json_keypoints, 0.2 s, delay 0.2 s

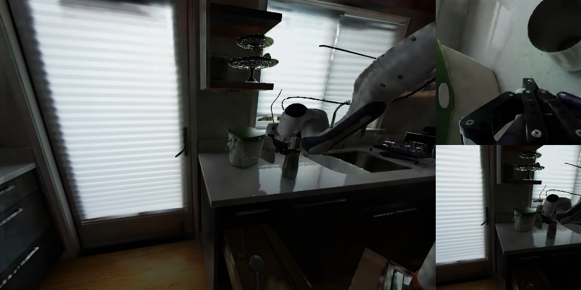R 587 -222 158, 46 -55 -70, -79 10 -60, 3. Camera 137 551 436, 76 -58 -29, -60 -80 2
{"arm": {"points": [532.0, -156.5, 242.7, 596.0, -223.4, 165.4, 577.8, -221.0, 151.6]}}

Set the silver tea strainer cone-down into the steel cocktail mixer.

{"arm": {"points": [472.7, -146.7, 274.8, 540.3, -230.0, 220.0, 527.2, -228.2, 204.9]}}
